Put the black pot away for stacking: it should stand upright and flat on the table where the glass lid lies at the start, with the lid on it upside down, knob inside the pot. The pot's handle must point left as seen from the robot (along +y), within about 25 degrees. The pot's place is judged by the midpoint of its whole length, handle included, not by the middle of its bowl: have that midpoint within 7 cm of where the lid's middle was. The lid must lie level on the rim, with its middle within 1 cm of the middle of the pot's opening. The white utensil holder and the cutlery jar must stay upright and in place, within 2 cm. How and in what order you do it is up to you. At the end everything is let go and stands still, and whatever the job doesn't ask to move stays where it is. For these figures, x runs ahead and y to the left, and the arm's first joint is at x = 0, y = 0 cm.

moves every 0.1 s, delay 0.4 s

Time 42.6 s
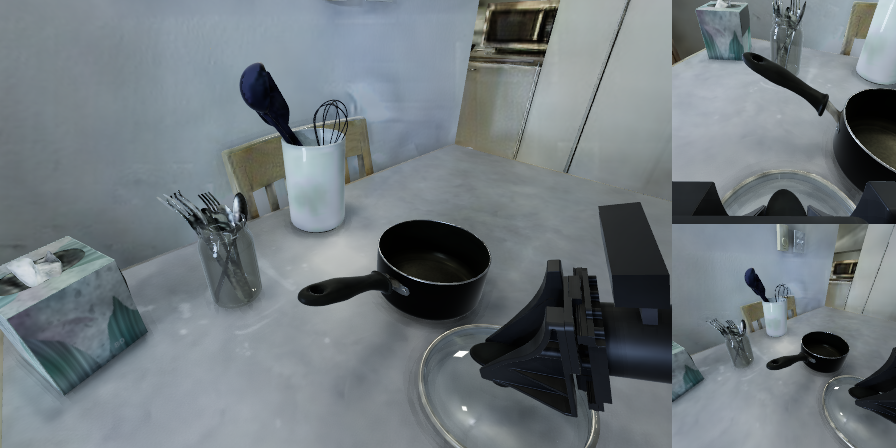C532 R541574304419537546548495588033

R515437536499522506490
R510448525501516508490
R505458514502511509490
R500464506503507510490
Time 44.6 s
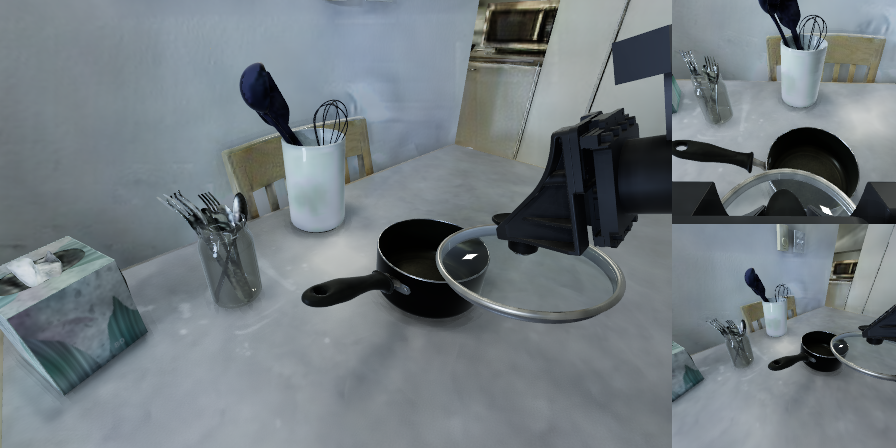C532 R547547321438538569574498567033

R500506499
R491507510499500501490
R481509522499499504490
R479508524500499504490
R474504529500499507490
R472498533500499509490
R471492530501498510490
R470493531501498511490
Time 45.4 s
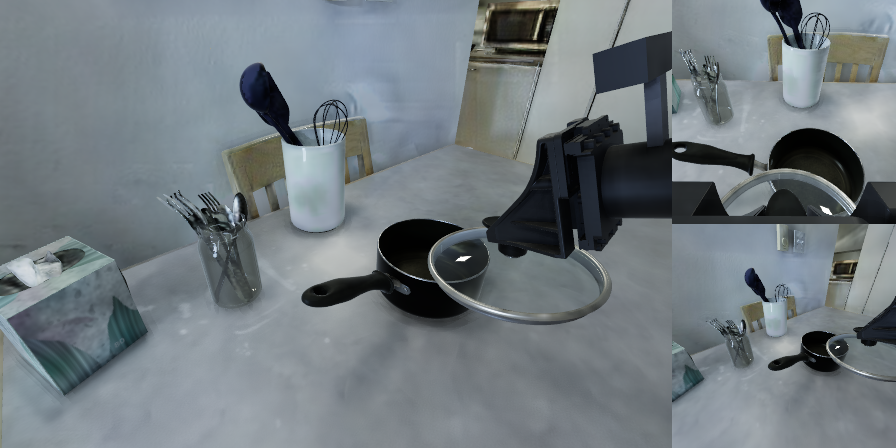C532 R544550323438538569574499567033

R472496528500498510490
R474498525500497509490
R479504520499497507490
R484507515499498506490
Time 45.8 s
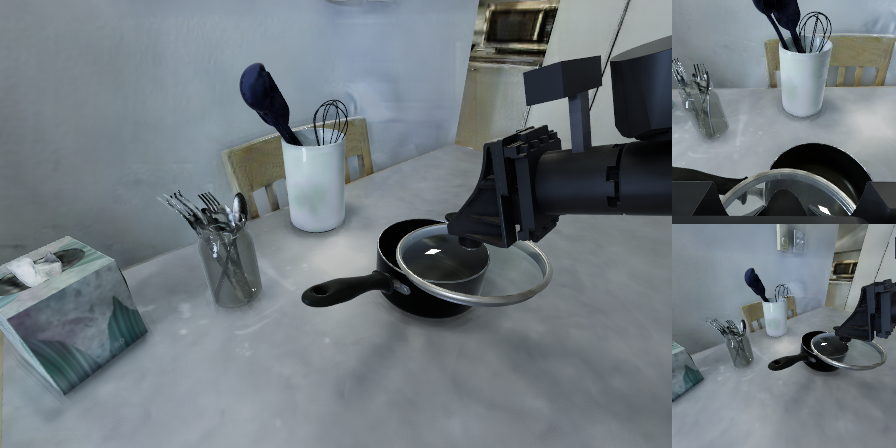C532 R538553332437535569575502567033

R487505511499498505490
R490506507500498505490
R492505505500498504490
R494505504500499504490
